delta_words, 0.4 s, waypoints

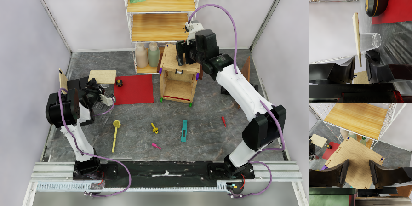R 116 666 629, -34 45 82, 92 -1 39, 69. L -340 884 639, 29 19 94, -6 98 -18, 32. Camera 955, -2 87 50, 100 3 0

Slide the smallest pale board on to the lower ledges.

R down 12 near 3 tipnear 3 tipright 1 open 1 L right 2 up 16 away 2 tipaway 1 close 32
